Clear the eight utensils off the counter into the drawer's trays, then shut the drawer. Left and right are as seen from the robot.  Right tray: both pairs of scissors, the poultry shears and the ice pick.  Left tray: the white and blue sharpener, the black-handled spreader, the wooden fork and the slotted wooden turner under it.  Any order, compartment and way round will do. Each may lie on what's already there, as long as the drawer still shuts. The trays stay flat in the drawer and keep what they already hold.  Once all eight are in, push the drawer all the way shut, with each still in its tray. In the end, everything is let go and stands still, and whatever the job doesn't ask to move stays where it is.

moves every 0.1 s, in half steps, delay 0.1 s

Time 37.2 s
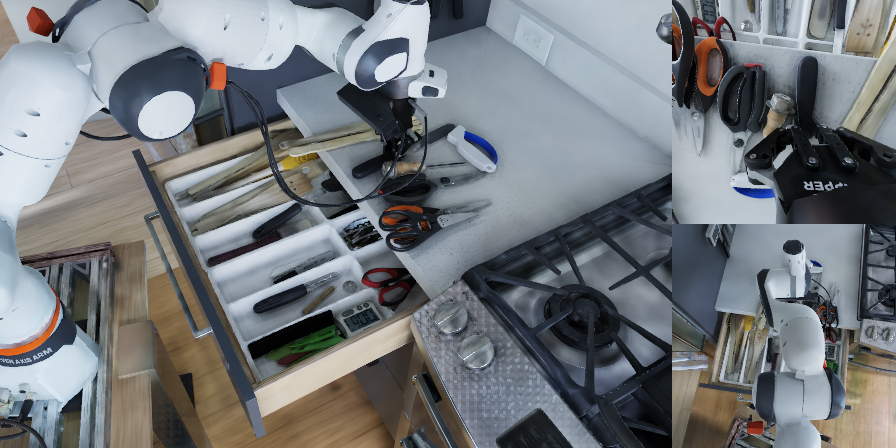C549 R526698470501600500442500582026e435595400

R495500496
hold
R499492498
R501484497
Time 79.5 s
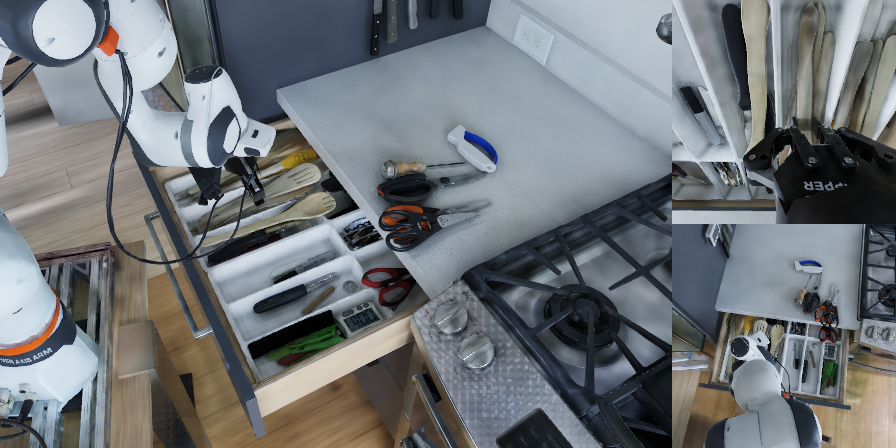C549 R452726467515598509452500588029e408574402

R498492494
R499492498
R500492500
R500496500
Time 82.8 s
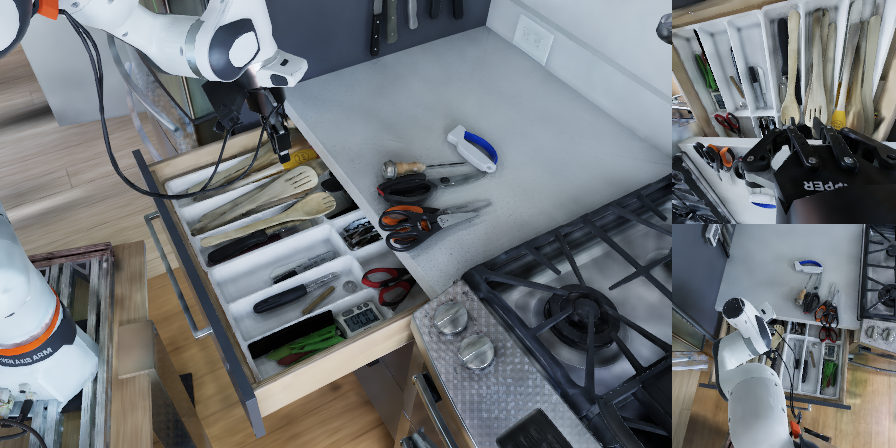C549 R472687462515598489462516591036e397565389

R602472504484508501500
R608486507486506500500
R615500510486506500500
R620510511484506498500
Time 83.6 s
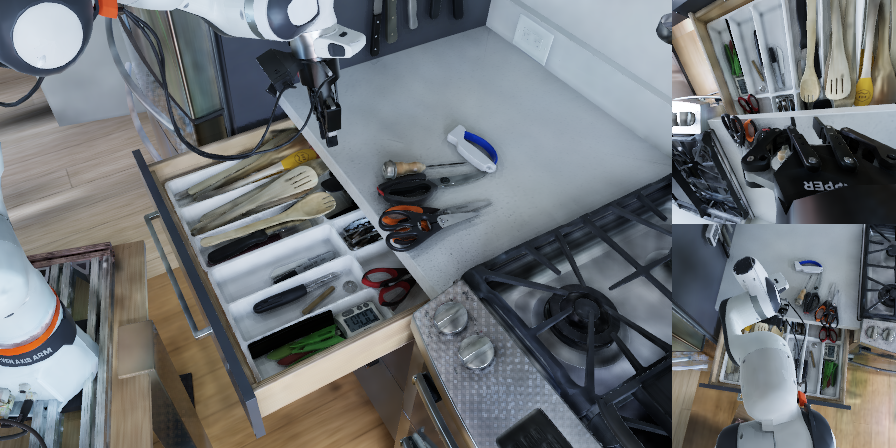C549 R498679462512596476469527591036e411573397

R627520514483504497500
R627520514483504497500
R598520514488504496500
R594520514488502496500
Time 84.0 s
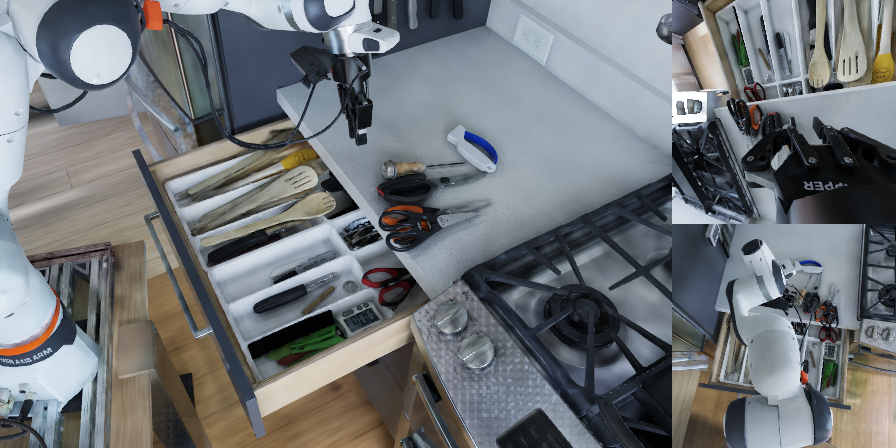C549 R512679462510595470472532591036e420582402

R587520514487502494500
R584516511487502494500
R570518511488500493500
R563518511489500495500
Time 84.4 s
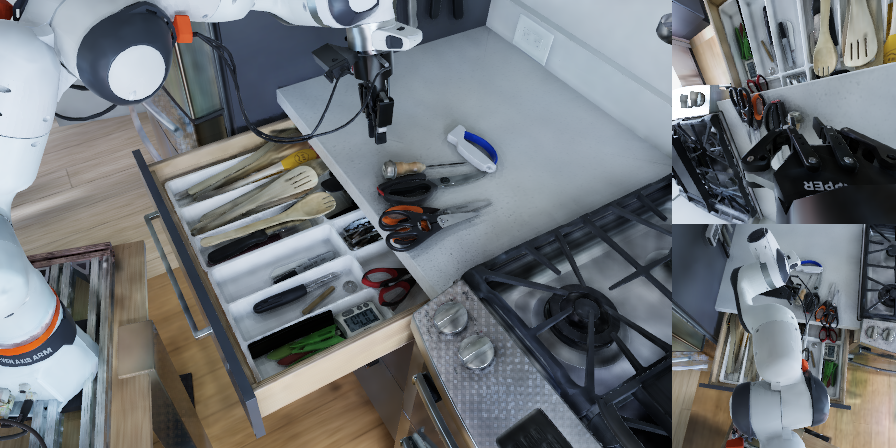C549 R520679463509594467474534590036e426589406

R557518510488500493500
R554516509490498492500
R552516509490498492500
R549518508490498492500
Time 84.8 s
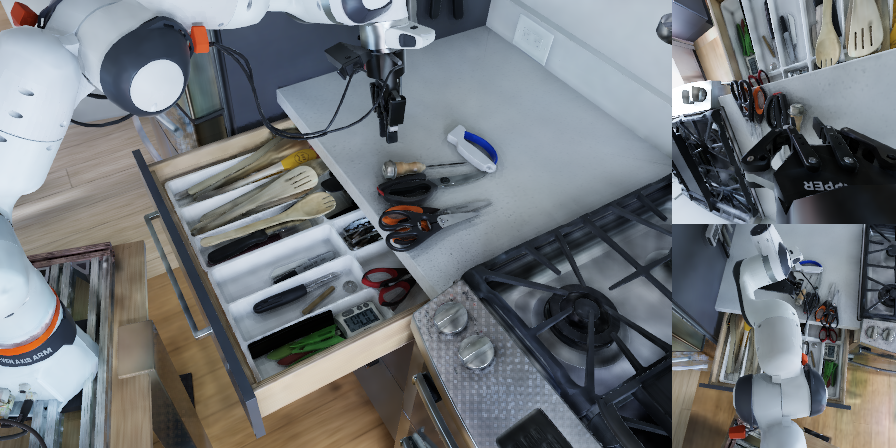C549 R524679463508593465475536590036e430595409

R545518506491498494500
R545518506490498492500
R545518506490498492500
R538518506490498492500
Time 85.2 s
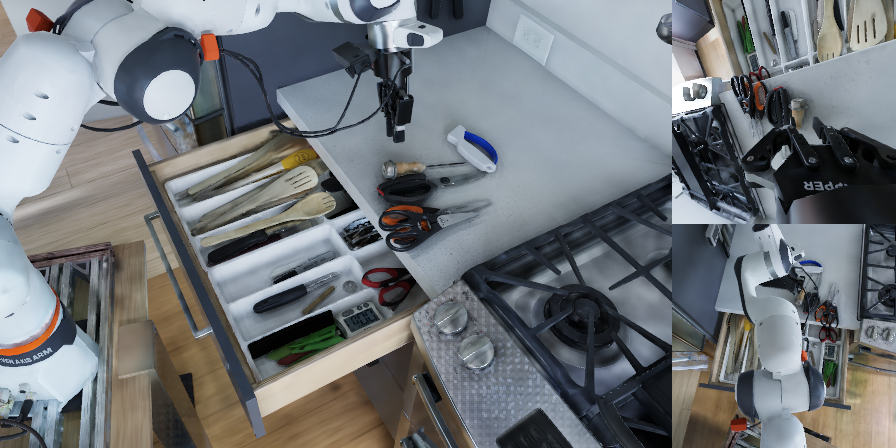C549 R528679464508593464475537590036e432600410

R532518505491498494500
R527516504493498493500
R524516503493496493500
R521516503493496493500
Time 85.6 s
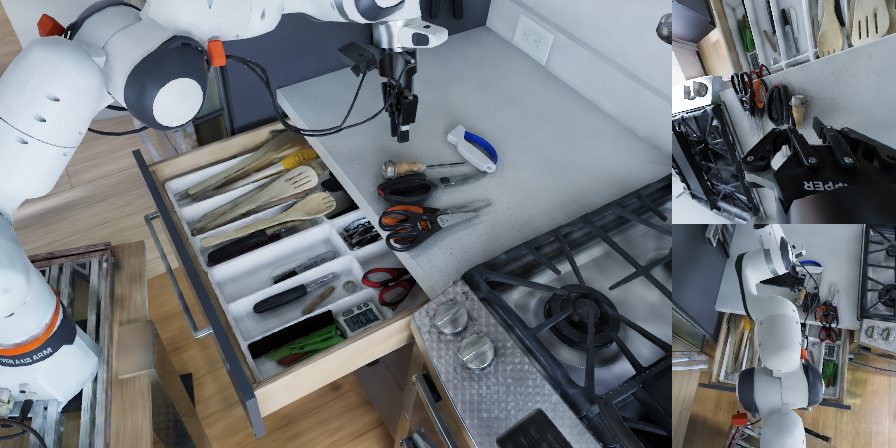C549 R529680464508593464475537590036e433603412

R518516502493496493500
R517516503493498493500
R512512504495498496500
R508506502
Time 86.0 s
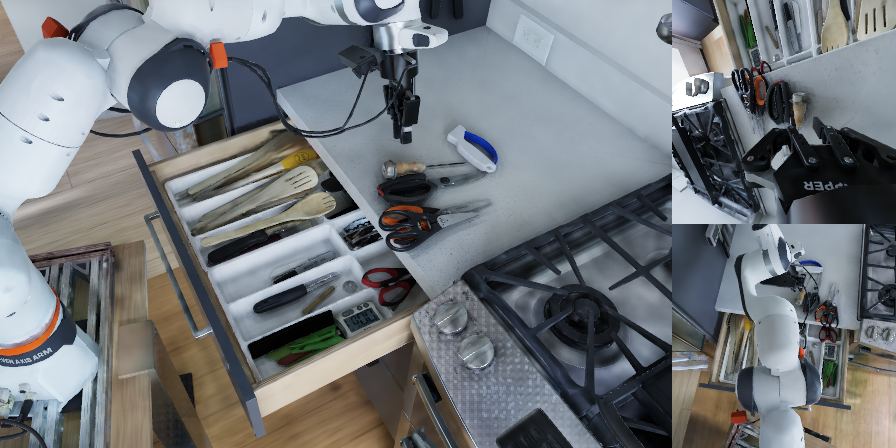C549 R531681464510591461475540588036e433605413

R504500499
R502496496
R499494496
R496496498
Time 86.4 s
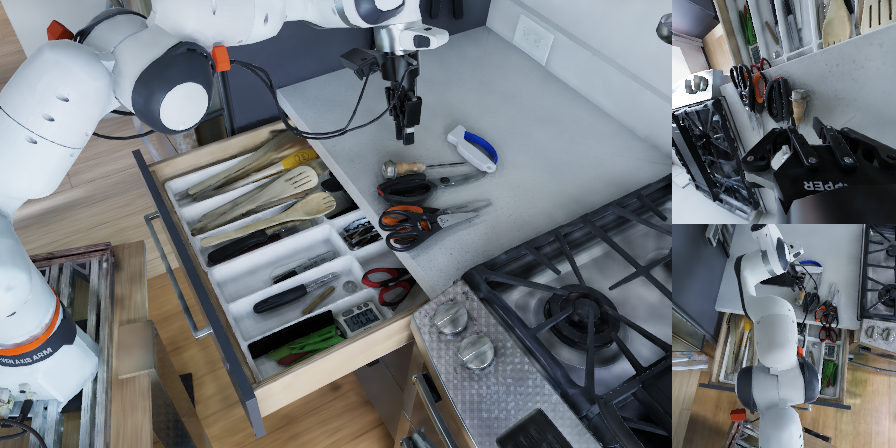C549 R532682465511591461475541588036e434606414

R496498498
R496500498
R496500498
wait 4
R496500501
R496500501
R496500501
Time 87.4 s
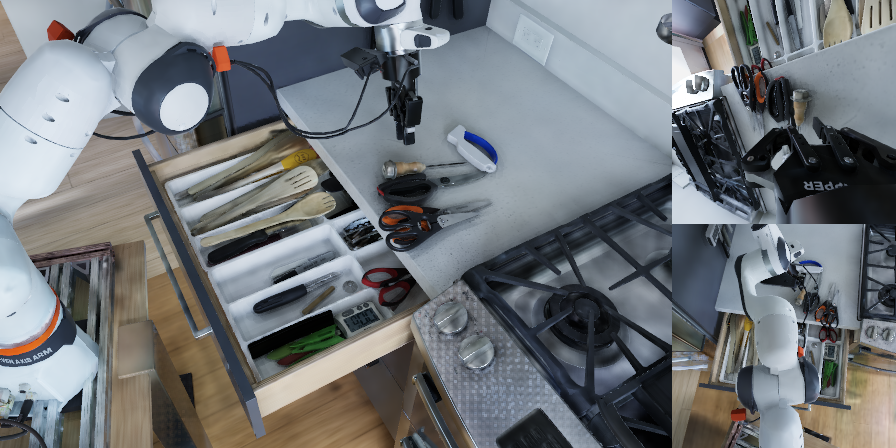C549 R532682464511591461475541588036e434606414

hold
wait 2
R501522490
R502546482
R505562475
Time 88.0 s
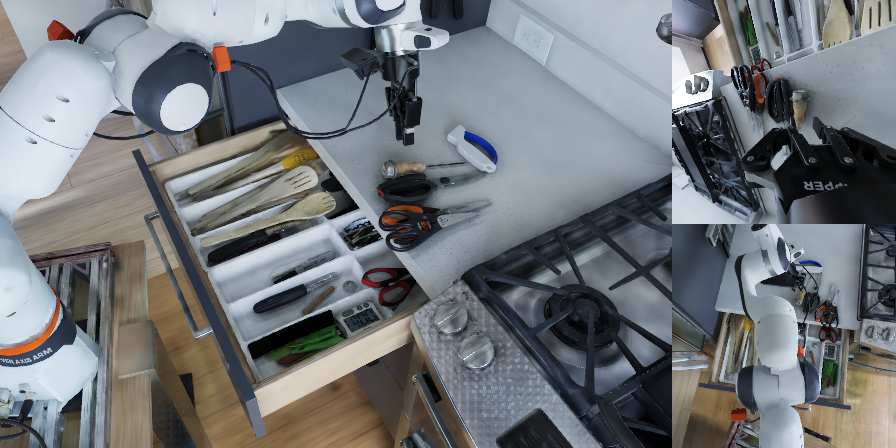C549 R532683463510591460475541588036e434606413

R509568474
R510556479
R509544484
R508530490503502493500
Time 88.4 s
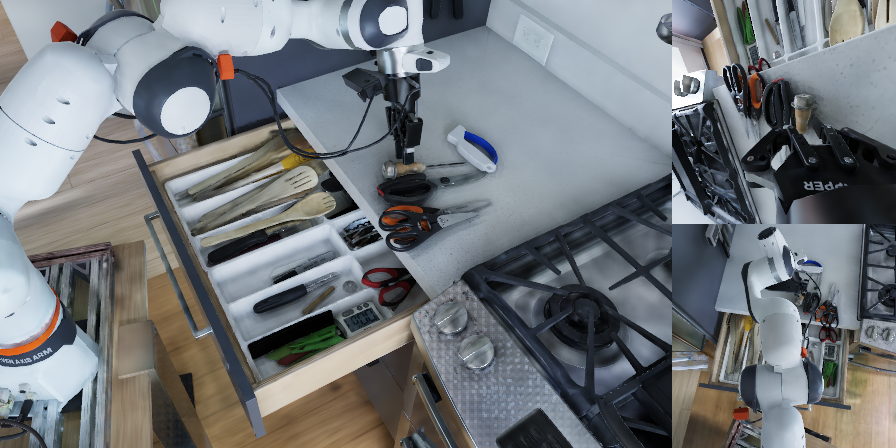C549 R532692459509591460474541587036e435606412

R507522496503502493500
R506512498503502493500
R506504498501502494500
R507500500500502493500
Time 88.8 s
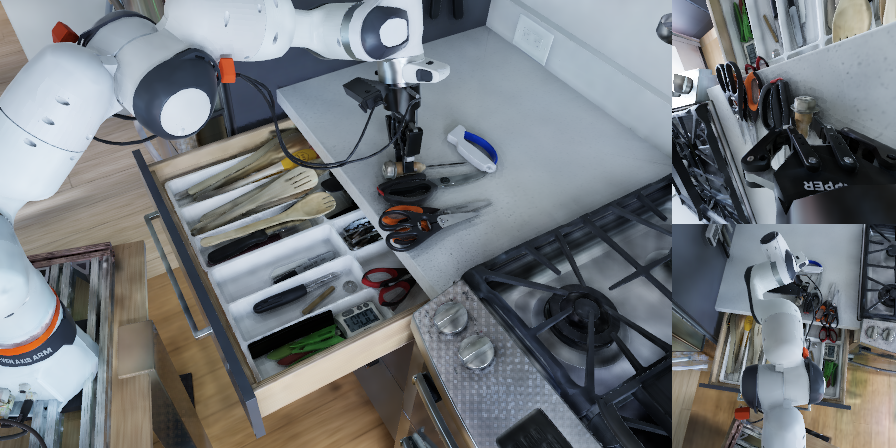C549 R532695459509592461473540588036e435606412

R507498500500502493500
R507498500500502493464
R507498500500502493464
R506500498500502493468
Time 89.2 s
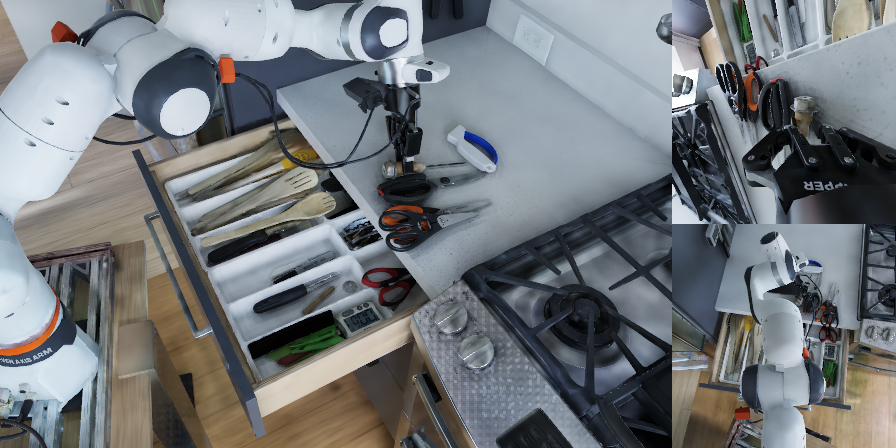C549 R533695459509592461474540588028e435606411

R504500499499502496473
R503500498501502497473
R502500499499500498473
hold
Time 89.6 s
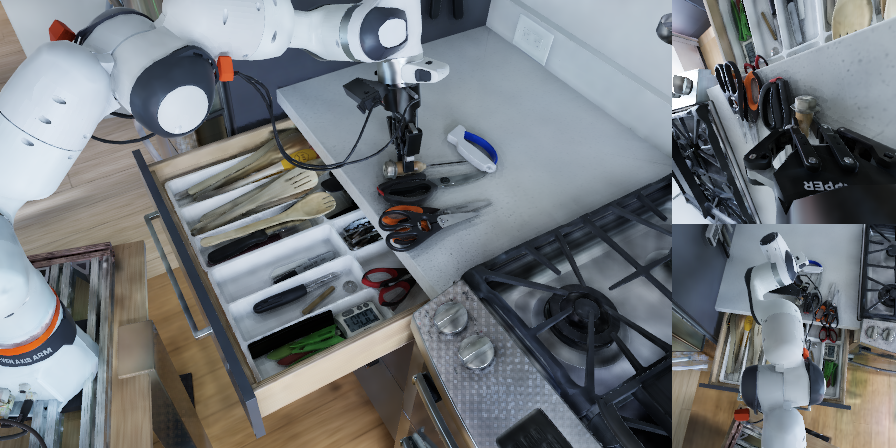C549 R533695459511592461475540588027e435605411

hold
hold
hold
R501492502
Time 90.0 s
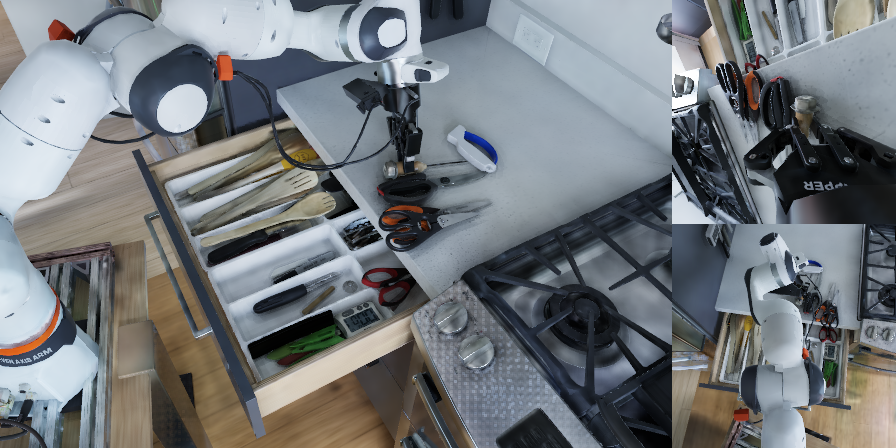C549 R533695458511591461475541588027e435604411

R501484502
R497466499
R494450499
R478420488
R458398477
R457416476
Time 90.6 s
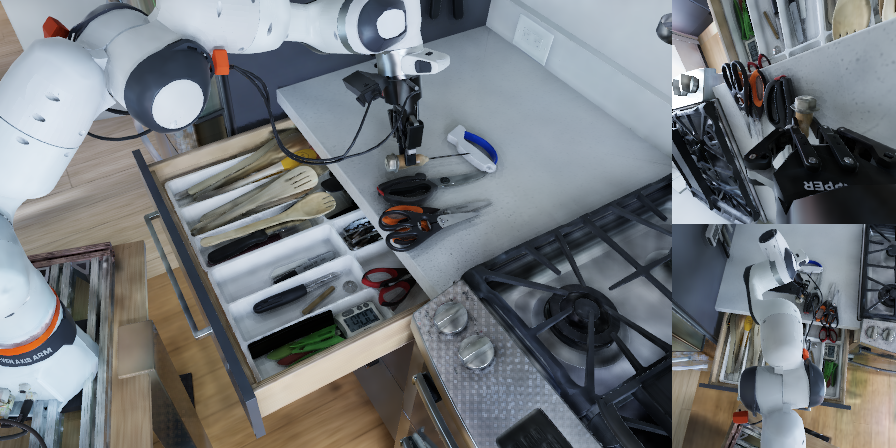C549 R533687459513591462476540588027e433601410

R462442479
R471472486499500506490
R479496490499500506490
R485504496499500506490
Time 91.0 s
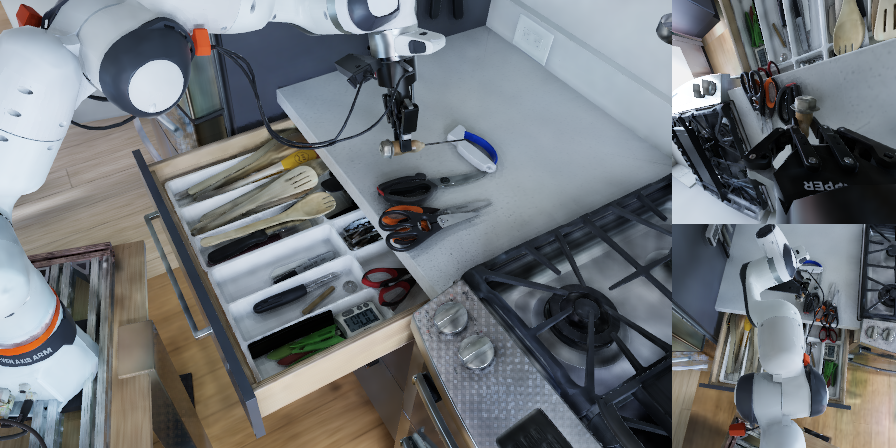C549 R530680456513591461476541588027e430594408

R489504498
R493498500
R495494503
R497494502
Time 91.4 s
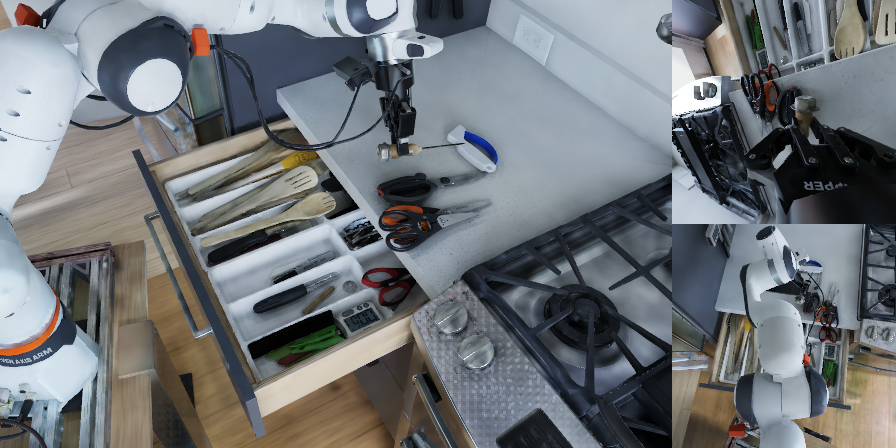C549 R529681456512591460476541588027e429594408

R497494502
R499496503
hold
hold
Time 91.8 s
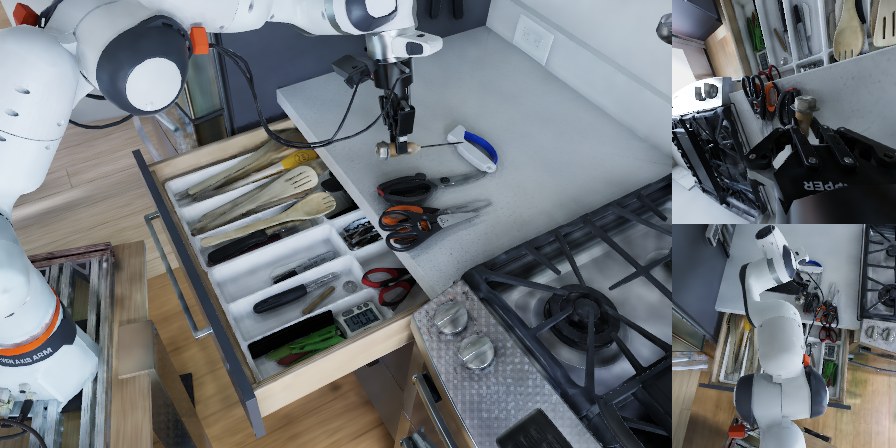C549 R528680456512591460476541588027e429594408

hold
R504502502
R504500502
R504500502
R504502502
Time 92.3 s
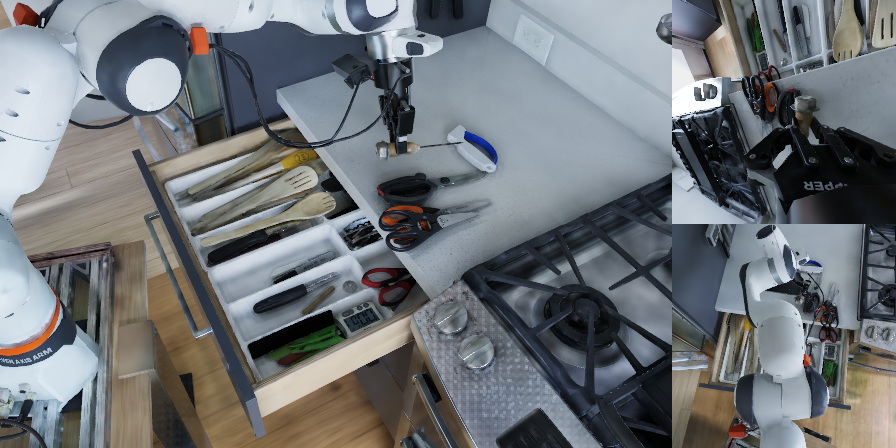C549 R528680456511591461476541588027e429594407

R502502503
R501504502
R501504502
R503504501
R503504501
R485504481504498502490
R469506461508496504490
R452506438513492506490
R436502422515490504490
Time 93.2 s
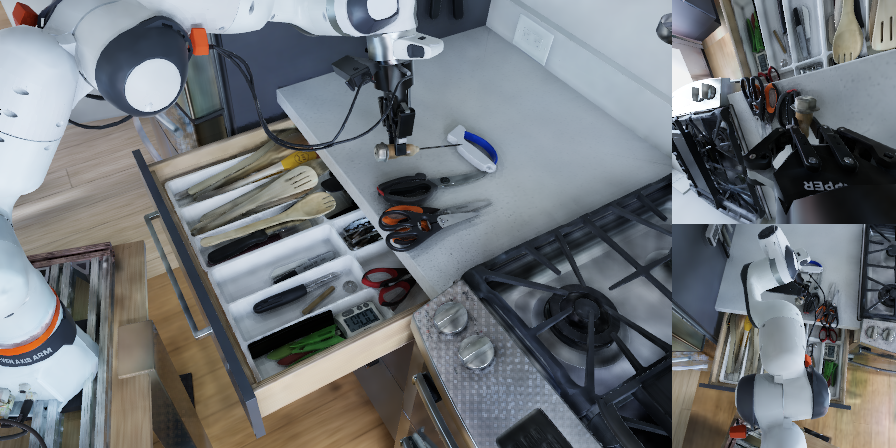C549 R527682454509592463474538589027e428591405

R421496411518490505490
R410492408517490503490
R405492407518490502490
R402494407518488502490
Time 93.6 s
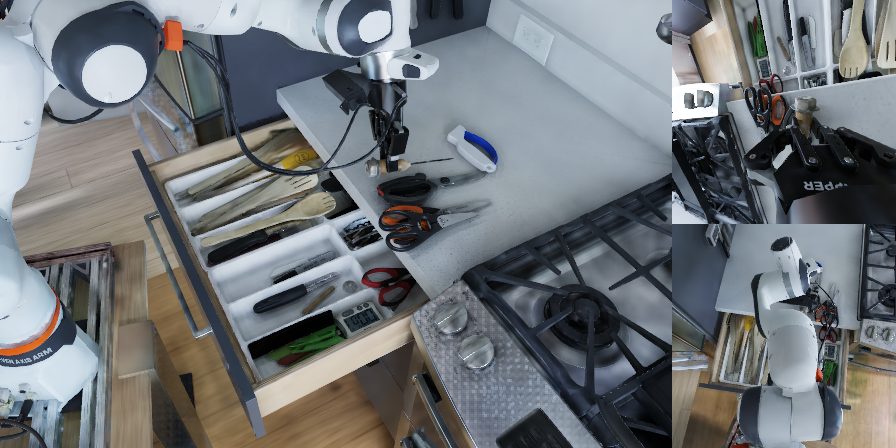C549 R521682443507595471469530590027e423581396

R402498407518488502490
R403498409518490502490
R406498409518490502490
R407498411518490502490
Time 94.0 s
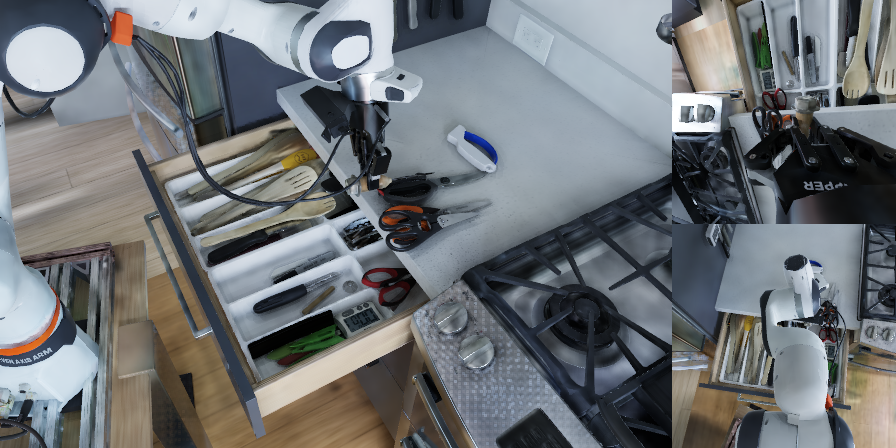C549 R511682432505598479463522591027e413571388

R410498411518490502490
R410498411518490502490
R412498412519490499490
R414498411519490499490
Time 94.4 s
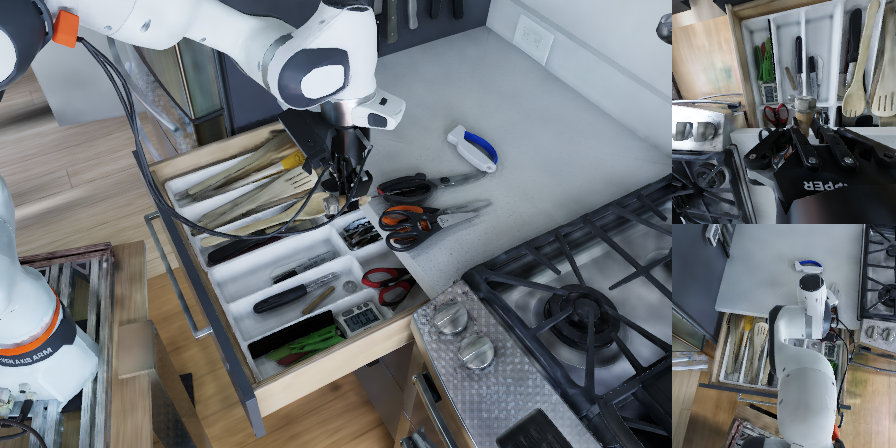C549 R501683421501599487458512590027e404565381

R415502412519490499490
R415506415519492499490
R418520420518492498490
R418530425515494497490
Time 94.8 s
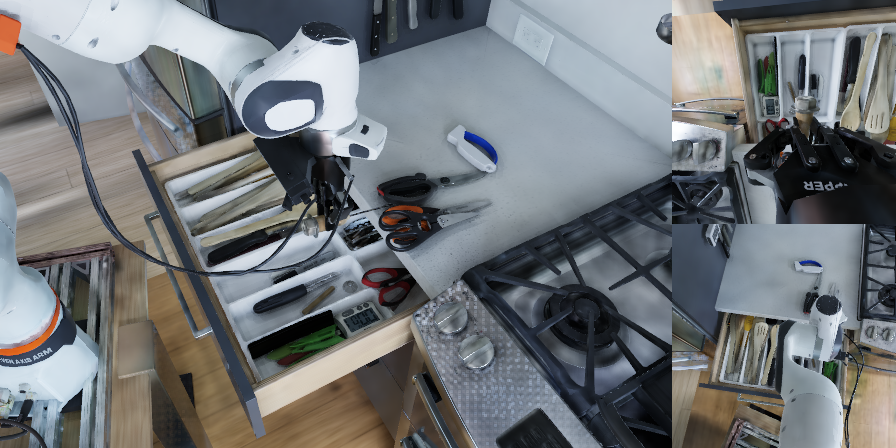C549 R491684410498600496454503589027e395562376

R422546434511496495490
R426558443506498494490
R431568455504500492490
R437576463503500493490
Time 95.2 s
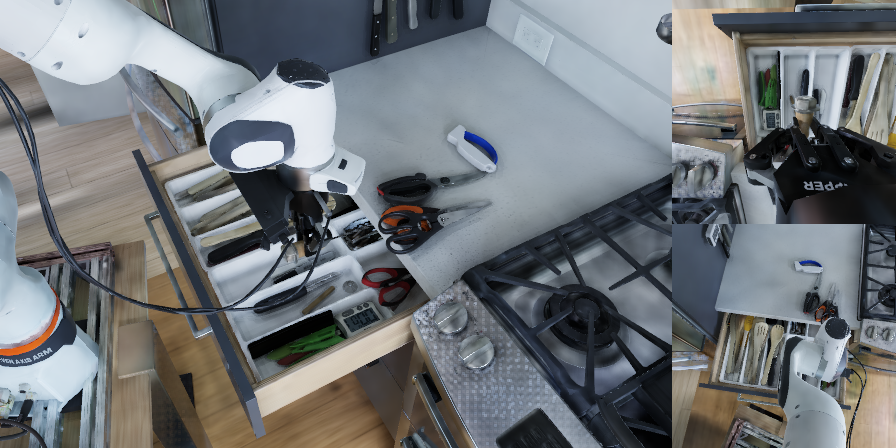C549 R483693402497600499452500588027e391560373

R442578467503500493490
R446580466503502493490
R452584467504502495490
R455588468
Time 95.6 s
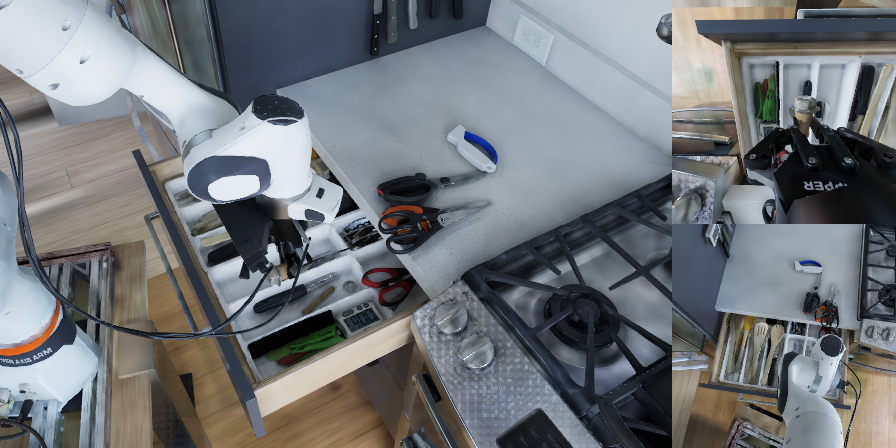C549 R475704399498600499452500587027e393561374

R463590470
R471588474
R479564480
R487558484
